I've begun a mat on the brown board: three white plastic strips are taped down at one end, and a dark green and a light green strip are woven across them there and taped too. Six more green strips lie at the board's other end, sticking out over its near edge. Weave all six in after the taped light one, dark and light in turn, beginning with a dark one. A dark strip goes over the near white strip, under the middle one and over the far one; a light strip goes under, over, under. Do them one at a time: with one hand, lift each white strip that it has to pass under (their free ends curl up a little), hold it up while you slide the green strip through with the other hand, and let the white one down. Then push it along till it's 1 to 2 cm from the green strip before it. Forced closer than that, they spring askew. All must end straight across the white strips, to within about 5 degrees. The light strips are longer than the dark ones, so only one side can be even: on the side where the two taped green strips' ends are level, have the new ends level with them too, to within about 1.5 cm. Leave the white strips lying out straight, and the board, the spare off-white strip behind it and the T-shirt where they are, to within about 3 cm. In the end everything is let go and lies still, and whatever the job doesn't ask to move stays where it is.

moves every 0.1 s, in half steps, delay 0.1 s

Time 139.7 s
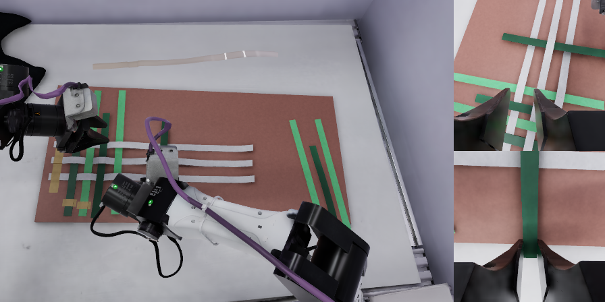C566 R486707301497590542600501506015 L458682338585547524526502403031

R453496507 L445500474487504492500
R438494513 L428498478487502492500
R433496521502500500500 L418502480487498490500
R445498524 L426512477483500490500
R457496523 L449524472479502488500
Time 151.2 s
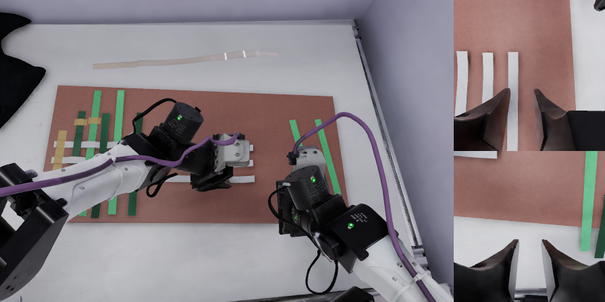C566 R553693299493587549599502511026 L524696320584554498502494400031

R572538484490480497500 L566514522509496495500
R558540483488478499500 L555510526509496493500
R548544483488478499500 L545506531509494493500
R534548484486476500500 L537502532511496491500
R526550483486478502500 L535498530511496491500
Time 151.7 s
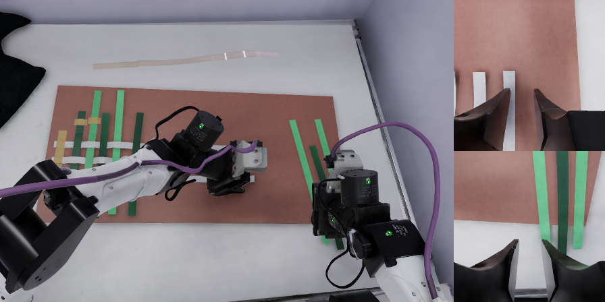C566 R569695299496587550600499510026 L532702319583555497502493400031

R516544488490480503500 L531496530511496491500
R507542491491482505500 L529494529511496491500
R501544492491482505500 L527492527511496491500
R499542494493484505500 L527492527511496491500
R499542494493488505500 L525494525511496493500
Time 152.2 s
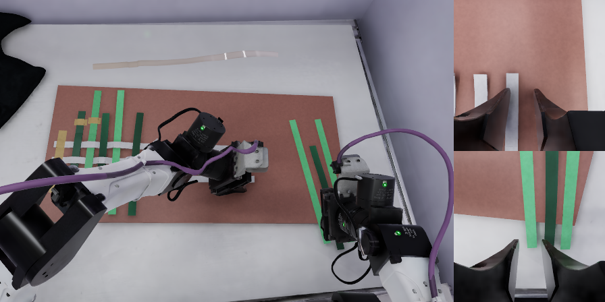C566 R575698297495588547599498515026 L533704320584554499502494400031

R494540495493488507500 L523496525509498493500
R493542495493490507500 L522496523509498493500
R489544495493490507500 L522496523509498493500
R487544494491492507500 L522498521509498493500
R487538492491492507500 L520498520507498495500
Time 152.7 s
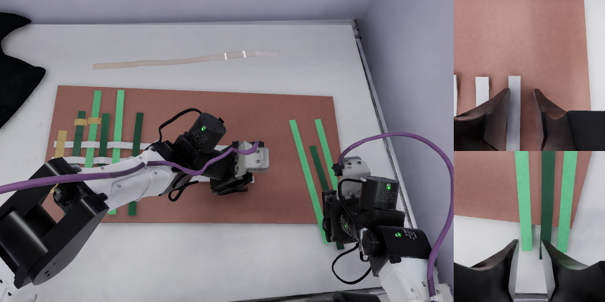C566 R576700297494588548599498516026 L534704320584554499503495400031

R487532494491492507500 L520498520507498495500
R487532492491492507500 L518498518507498495500
R487532492491492507500 L518496518507498495500
R487532490491492507500 L518496518507498495500
R489526491491494505500 L516496516506498497500
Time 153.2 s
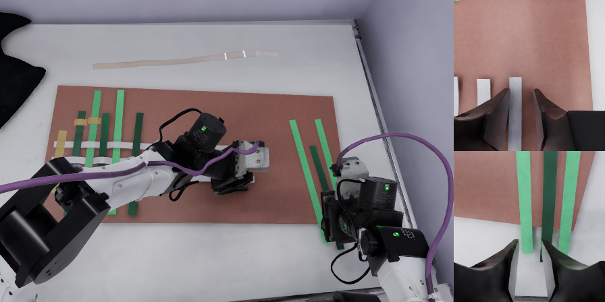C566 R576702297493588547598499517026 L534705321585553500503495400031

R493514495496496504500 L513494514504498496500
R496504502 L507494509
L504494504
L502494504
L500494502
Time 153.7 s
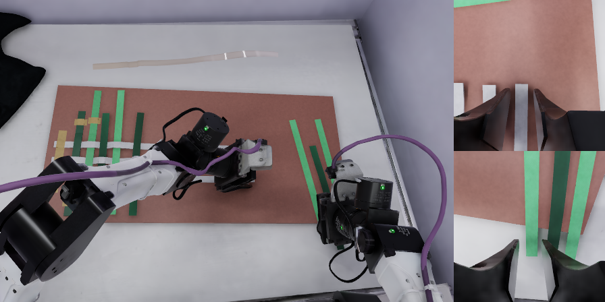C566 R574704297490589545598501520026 L536705323585552501503497400031

L500496502
hold
L500496500
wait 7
R500504498 L500496500500500500477
R500506498 L500496500500500500477
R502514498 L500496500500500500483
R504520502 L500498500500500500495
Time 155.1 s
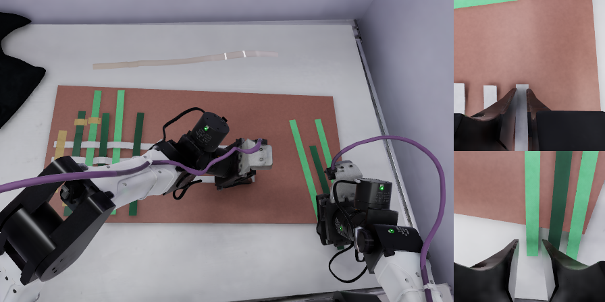C566 R574705296490589544598502520026 L536705323585552502504497400014

R503524506 L500496500500500500495
R501524510 L500496500500500500495
R502516514506500499500 L500492500501500494490
R502508516508500499500 L498486502501500488490
R502500516508500499500 L496476502501500476504
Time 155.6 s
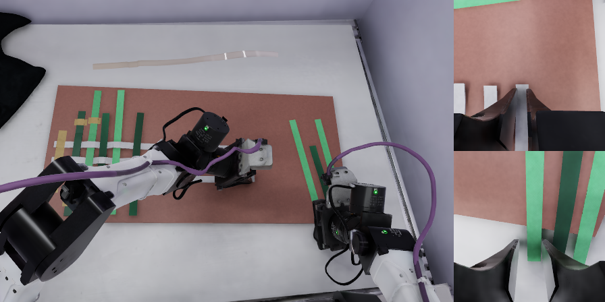C566 R574710294489591541598503520026 L536704323586552502504497400014

R502500516508500499500 L496466498502502464500
R502500516508500499483 L492450497503504454500
R502500516508500499483 L488440497504504450490
R500500514506498501488 L484434496504504448490
R499500512506498501495 L482426496504504446504
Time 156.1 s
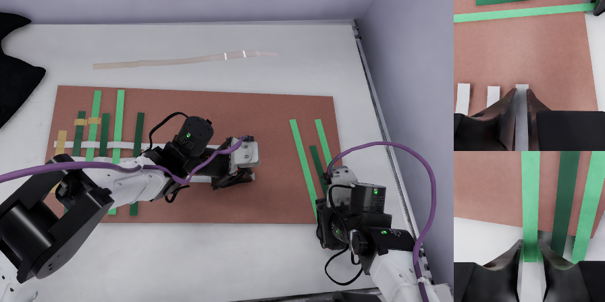C566 R575710295490590542598502520015 L535701323594535503505496400014

R499500512504498500495 L484428496506504450490
R499500512506498501495 L489434495505506456495
R499492510504498500504 L491454495505504470495
R501484512 L490474497504502482495
R501476510 L494490497505502491490
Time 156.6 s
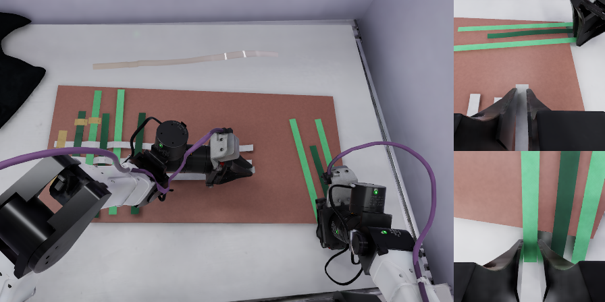C566 R575710295490590542598502519015 L534691323599512503503495400014

R501470510 L494500497505502494490
R501464510 L492504497
R501458512 L492506497
R500458514506498501500 L494508497
R500458514506498501500 L494510499
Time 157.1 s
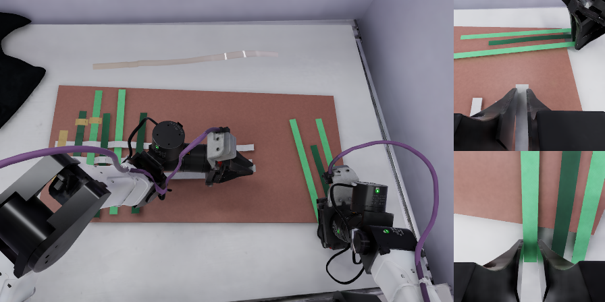C566 R575709295490590542598502519015 L534689323600508502502497400014

R499458512 L496514500
R499460512 L496514500
R499464512506498501500 L496514500
R499470512506498501500 L496512500
R499474510 L498510500
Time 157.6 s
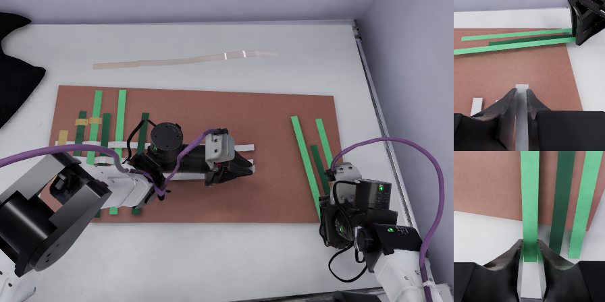C566 R575706295490590542598502519015 L533689323600508502502498400014

R499474512506498501500 L498508500
R498474514506498501500 L498508500
R498476514506498501500 L498506500
R499484508 L498506500
R498496502 L498506500
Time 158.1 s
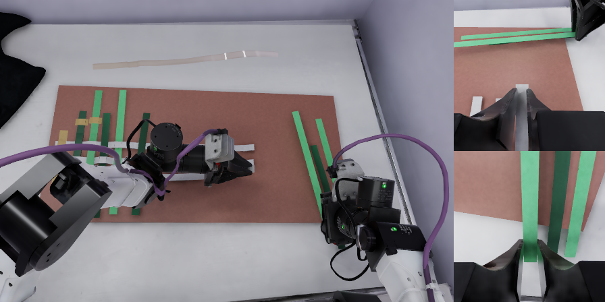C566 R575703297490589544598501520015 L533690323600508502502498400014

L500506500
L500504500
hold
hold
hold
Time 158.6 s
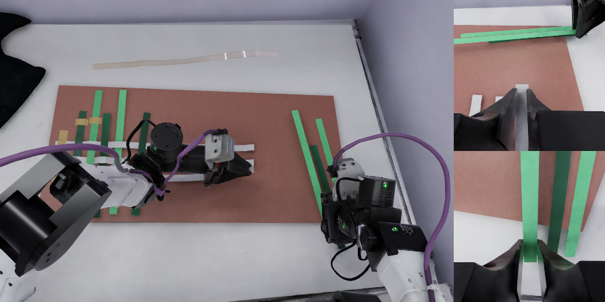C566 R575703297490589544598501520015 L533691323600509502502497400014

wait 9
R493500493500502500500
R485498488
R467498472502508500500
R452498458500512500500
R444504441498518500500 L502498500500500500504
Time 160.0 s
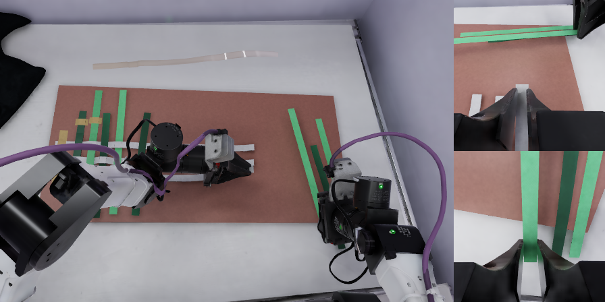C566 R571701296488588546598502522015 L533691323600509502502497400014

R448512430492524499500
R456520427488530497500 L500498500500500500490
R464520429489532495500
R471518434491536493500 L502498498500500498504
R475516441493536491500
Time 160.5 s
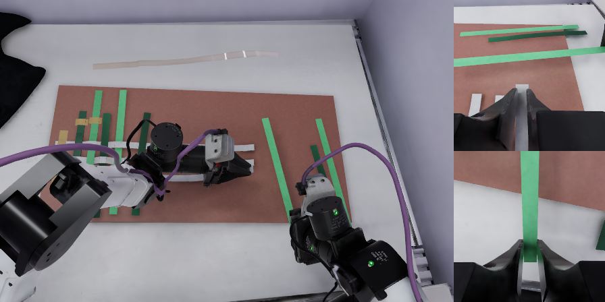C566 R556700286486588546597504522015 L533691323600509502502497400014

R474510447497538492500 L500498498500500500490
R471504454501538492500
R464498462503536494500
R455490469508534497500
R449490472510532497500
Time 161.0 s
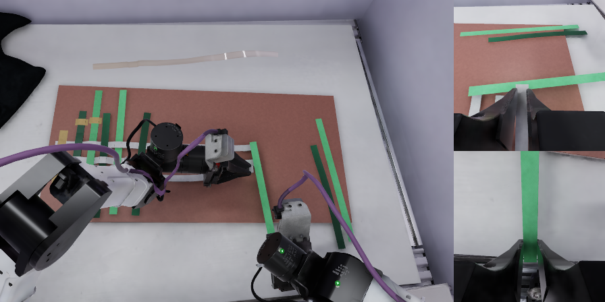C566 R545702274491591542599502515015 L533691323600509502502497400014

R445490474510528497500
R446496476508524499500
R452500478508522499500
R458504483508518501500
R461508485506514501500
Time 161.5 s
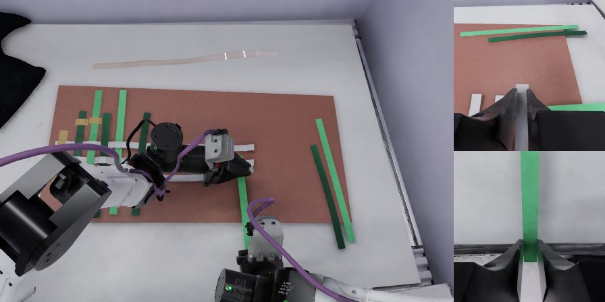C566 R533703266496592540600500508015 L533691323600509502502497400014

R475506493506512501500 L502506500501500506490
R482504498506510501500 L506512501501500512490
R490498503506508501500 L512526501499500524490
R497496506506506501500 L516532502502500534504
R501494506506504499500 L520524500504502535500
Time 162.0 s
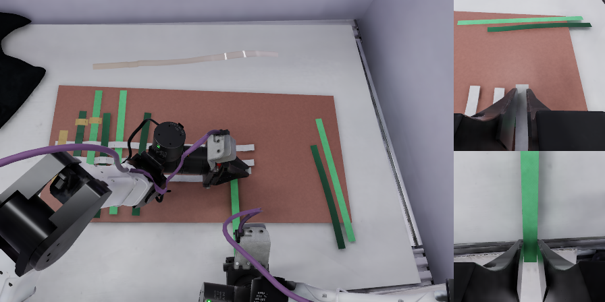C566 R527705263498592539600501504015 L533695324599516503504495400014

R503494506506502499500 L516518500506502533500
R505494507506502497500 L508504499505502523518
R505494507508502497500 L502496500505502513518
R505494509508502497500 L502486500505502507515
R509496507506502497500 L503474506508502499500
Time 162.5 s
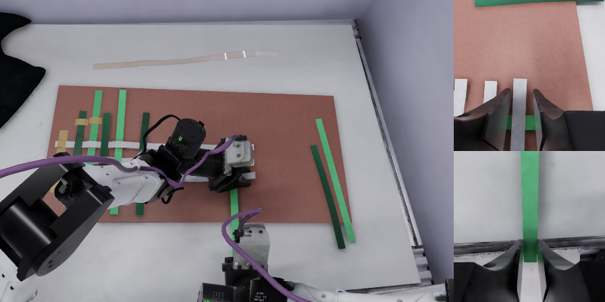C566 R526705263497592540600502503015 L534702322594533502504493400030

R511498507505502494500 L507466509510502497500
R511498507505502494500 L509464511511502495500
R509498507504502496500 L507466509511502495500
R507500505 L507472507509502495500
L504482504
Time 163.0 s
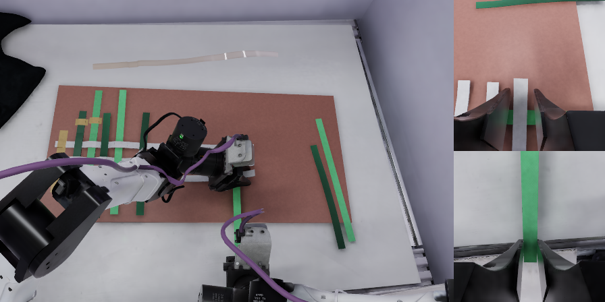C566 R528704264499590543600500502015 L535700323594533502504496400031

L504486502
L502488500
L502476500
L502464500
L501456508500500502500
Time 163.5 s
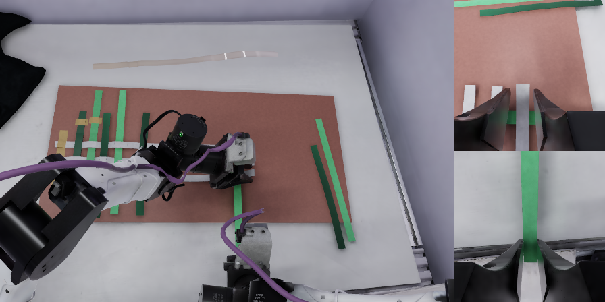C566 R528704264499590543600500502015 L535697324595532502503498400031

L501456512499500506500
L499470530496500514500
L495488540496500522500
L492510555493500529500
R500502496 L483538564490498535500
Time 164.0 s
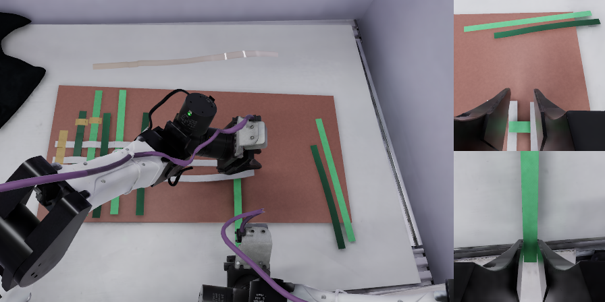C566 R528704264499590543600500502015 L538684328594533502502502400031

R500504496 L477580564485496539500
R500504498 L472624551481496540500
R502504498 L473650529478498536500
L476642515481498528500
L481616510484498518500
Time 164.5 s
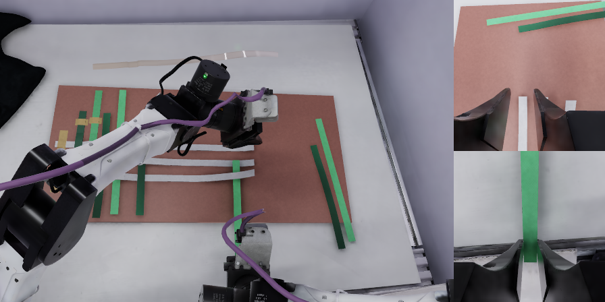C566 R528704264498590543600501502015 L538686340589546504503503400031

L485592508489498511500
L491576511491498507500
L493572511493498505500
L495570511493498505500
L495570511494498503500
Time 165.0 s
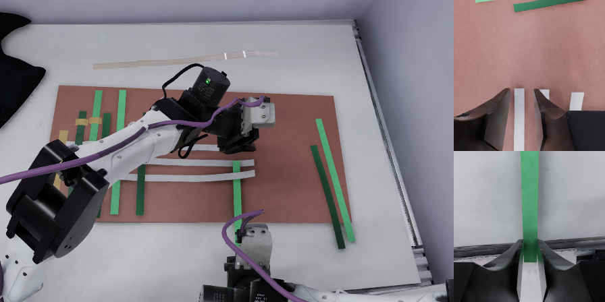C566 R528705264498591542600501502015 L537694340586550502502500400031

L497566512496498504500
L497562512
L497560510
L495558507
L495558507494498503500
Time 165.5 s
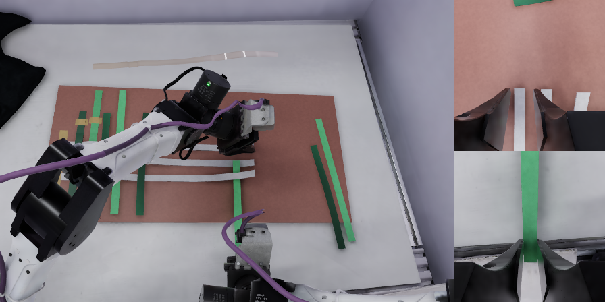C566 R528705264498591542600501502015 L537697341586551502502500400031

L495556506494498503500
L493558505494498503500
L493556505494498503500
L493554505494498503500
L494550503494498503500
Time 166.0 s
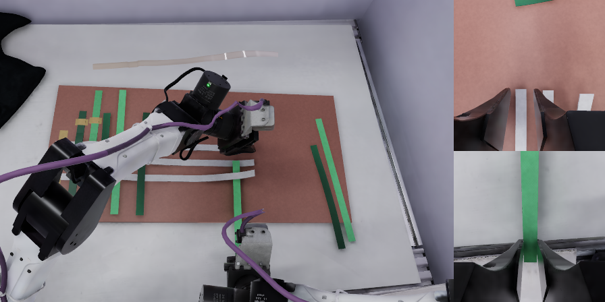C566 R528705264498591542600501502015 L538699341586550502503500400031

L494534501494498503500
L496510500
L498496500
L500496498
L500496498
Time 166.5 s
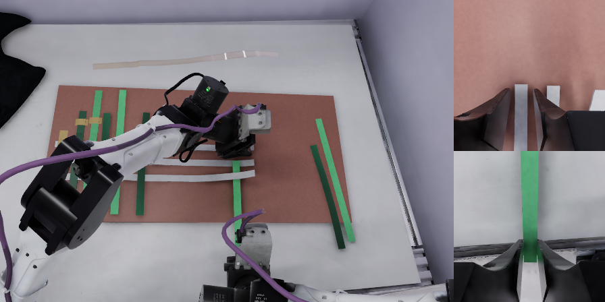C566 R528705264498591542600501502015 L537705342585552502503498400031

L498496498
L498496498
L498496498
L498496498
L498496498
L500496498
L498498498
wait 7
L500496498
L500496498
L500496498500502500477
L500496498500502498477
L500496498500502498483
L500496498500502498494
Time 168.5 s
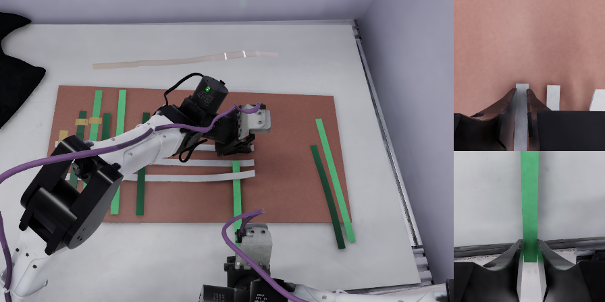C566 R528705264498591542600501502015 L536705342585552502504497400014

L500496498500502498494
L502496498500502500494
L502490498501500492490
L502486498502500486490
L498474500501500474490
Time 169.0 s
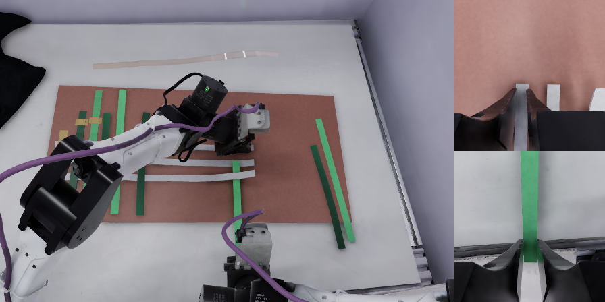C566 R528705264498591542600501502015 L536705342586551502504498400014

L500462500500502464490
L500452500499502456490
L502442498500502452490
L502436498502504450490
L502430498502504448490
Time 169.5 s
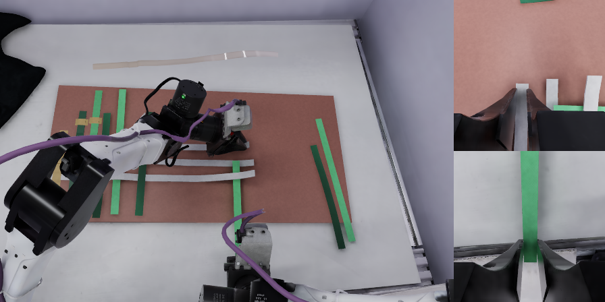C566 R528705264498591542600501502015 L533701342594534504505497400014

L504430496503504452490
L506434497505506458490
L510448497505504470490
L510466497504504480490
L508486499503502488490
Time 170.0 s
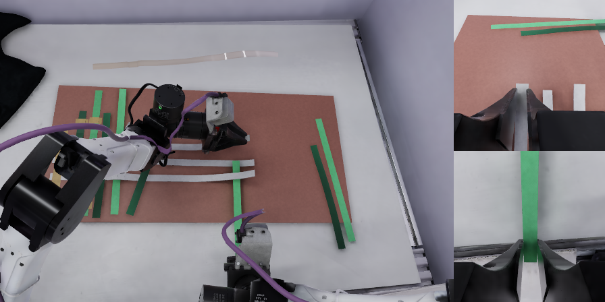C566 R528705264498591542600501502015 L532692342599512503503496400014

L506496501501500494490
L506504501
L504508500
L504508500
L504512500
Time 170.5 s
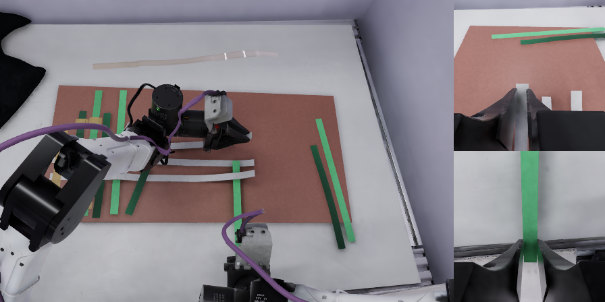C566 R528705264498591542600501502015 L532689342600509502502497400014

L504514500
L502514500
L502516502
L502514502
L502512502
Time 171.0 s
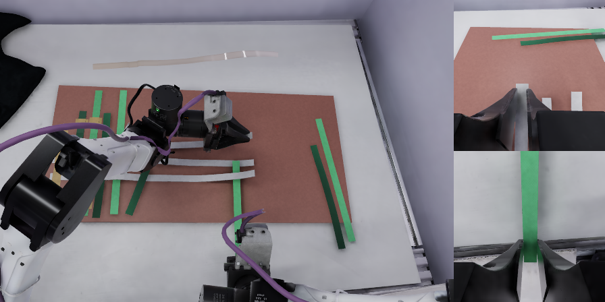C566 R528705264498591542600501502015 L532690342600508502502497400014

L500506502
hold
hold
hold
hold
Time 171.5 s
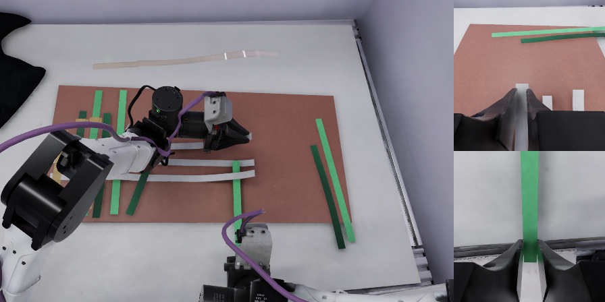C566 R528705264498591542600501502015 L532691342600508503503496400014

hold
hold
hold
hold
R499500510
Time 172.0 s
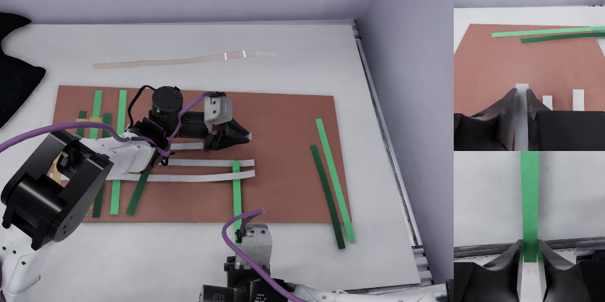C566 R528705264498591542600501502015 L532691342600509503503497400014

R498500520
R495500544
R491502563502498500500
R485502579
R480504586504492500500
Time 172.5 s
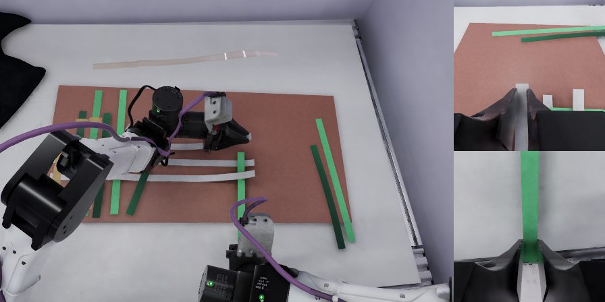C566 R529705270501590543600499499015 L532691342600509503503496400014

R476502586504490502500
R468498585503488506500
R462492570503488508500 L504504500501500506490
R457488555503488510500 L508510501501500512490
R460488534503488510500 L512524501501500524490
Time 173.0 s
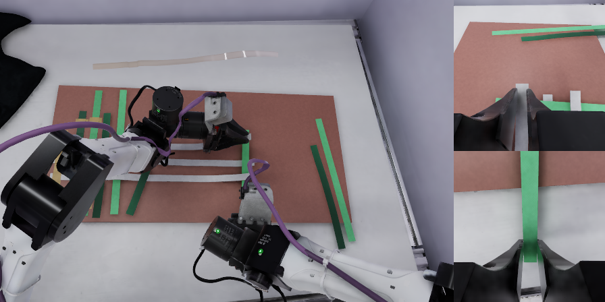C566 R531707285505590543600496498015 L532692342599510503503496400014

R465490520503490510500 L518528504502500534490
R468490512501492510500 L518526502504500535504
R471490509501494510500 L514522504504500533500
R473490507501496508500 L502516502503500523519
R473490509501498508500 L500504502502500514518
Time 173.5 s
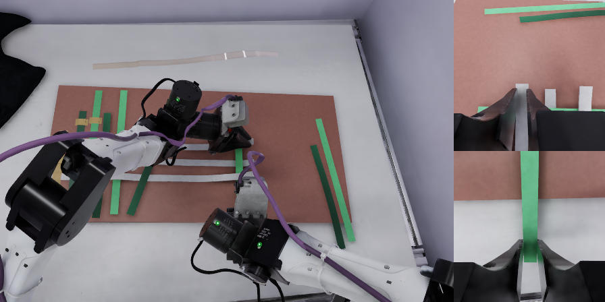C566 R529706287502590544600496502015 L535698342596528502503495400015

R475490509501498508500 L500498502503500506515
R481494506501498506500 L501490506
R490498501 L505482509506500499500
L505480509506500497500
L505480507506500497500
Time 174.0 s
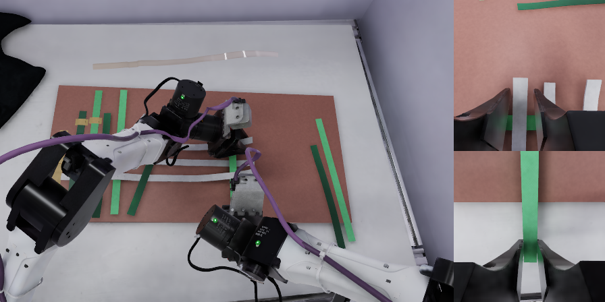C566 R526705288499589545600500503015 L534700342594533501504494400031

L504484504
L504486504
L498480502
L494476501
L478466499
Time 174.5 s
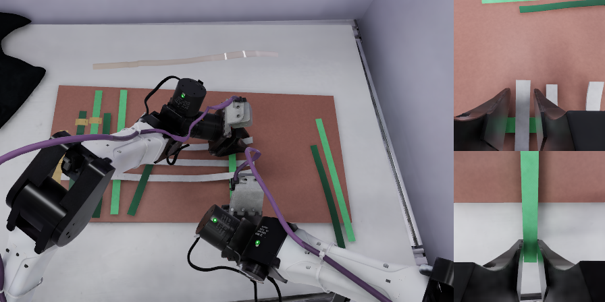C566 R526705288498589545600500503015 L534700343595533502504496400031

L462456500
R493500507 L438448493502500500500
R486500513 L413452490500498502500
R484500514 L415468488
R473500521 L412484482493500505500
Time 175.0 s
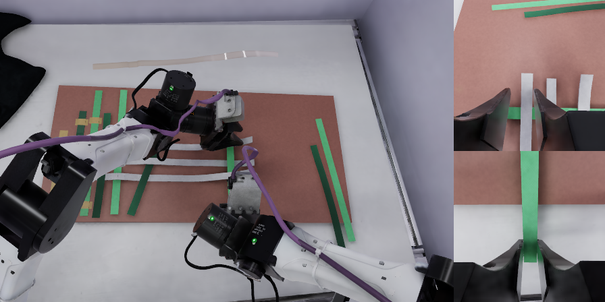C566 R524705289499590545600500503015 L528692344595532505506500400031

R463500528500500500500 L410496476491502505500
R451500537 L401502466489502507500
R447500540 L395498470491500505500
R447500540500500502500 L395492472493500505500
R447500540 L397492470493502505500
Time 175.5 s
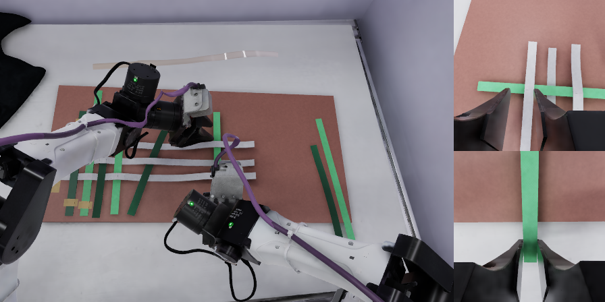C566 R516705295499590544600499503015 L511688344593536509510500401031

R462500530 L425498467492504503500
R461500524 L425504465490504503500
R458500519498500500500 L420508461488504503500
R445502520 L406506459487504505500
R460504512 L424504463490504503500
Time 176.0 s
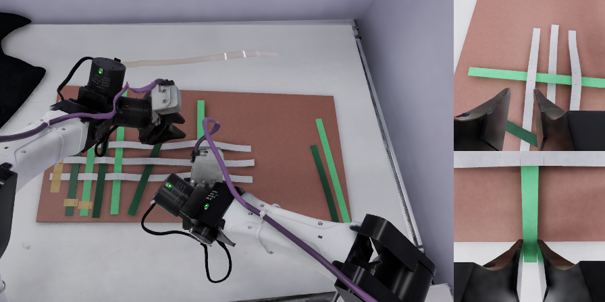C566 R506705302498589545600501503015 L496686343591539513513501401031

R466506502494502497500 L424500463490504501500
R461506491494502497500 L425504455488504501500
R445504492494502497500 L411506454486504500500
R455506487 L426506459486502500500
R461508485494502497500 L426502457486504498500
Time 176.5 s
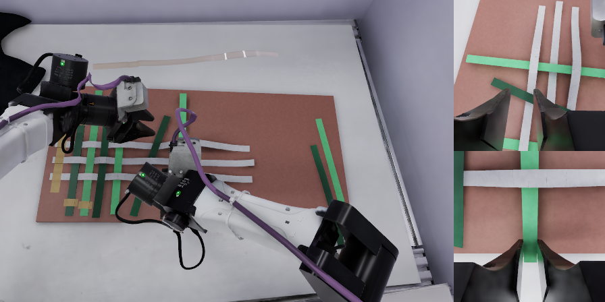C566 R495705305498589545600501503015 L480683343589542516517503401031

R465506488494502497500 L431502454486504498500
R455506491494502497500 L419498452486504498500
R463506490 L434494460488502497500
R471506491494502497500 L434488462490504497500
R479506494494502495500 L436482464493504495500
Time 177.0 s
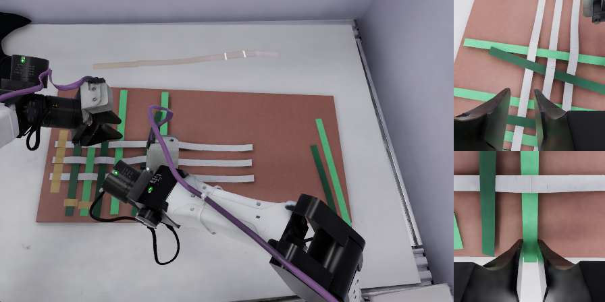C566 R486706306497590544600501503015 L465684341587547517520501402031

R472504501496502496500 L423476467493502495500
R478506496 L437480469491502493500
R482506502 L440482465491502493500
R483504510 L446484462491504491500
R482502514496500498500 L452488464489502491500
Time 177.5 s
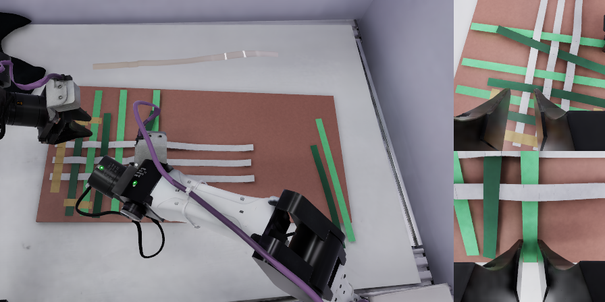C566 R481706308498590543600501503015 L451682340584550520521504402031

R483504522 L456490467487500490500
R487506525 L469496468485502488500
R492504517496498496500 L487502470485502488500
R494504513 L497508473483502486500
R498504504494498495500 L505512476483500486500
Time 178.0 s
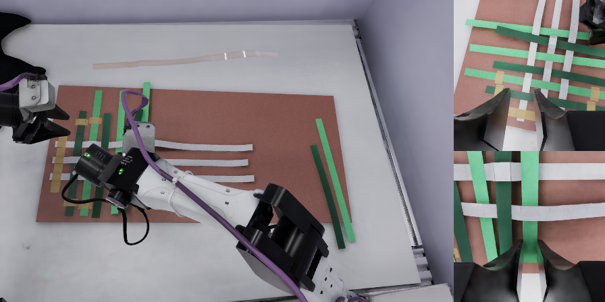C566 R475707313497590543600502503015 L442678338583551521520506402031

R497502492 L508512479483500486500
R498504480 L508510483483500486500
R507506475 L508510483483498486500
R511506473 L506510485485498486500
R512506467 L505504491491498491500
